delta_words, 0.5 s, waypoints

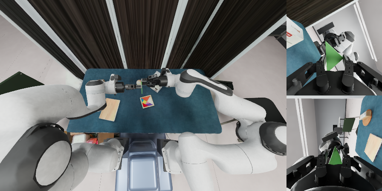R 5 537 339, -100 -1 -6, -1 100 0, 36. L -24 540 303, 100 -1 4, 1 -90 -44, 45. Camera 879, 0 92 40, 100 0 0

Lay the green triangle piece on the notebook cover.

R right 3 down 5 away 8 cw 1 open 1 L right 1 up 1 away 1 tipaway 0 close 40
